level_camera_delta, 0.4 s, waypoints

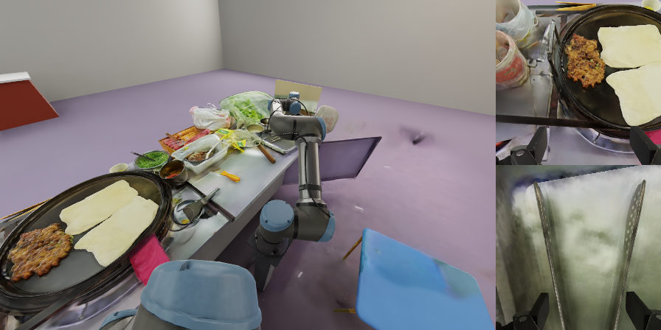R 323 656 1155, 0 100 0, 62 0 -78, 82. L -611 298 45, -37 87 32, 66 1 75, 88. Camera 728, 0 66 75, 100 0 0

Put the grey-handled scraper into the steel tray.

R492417476501500500478
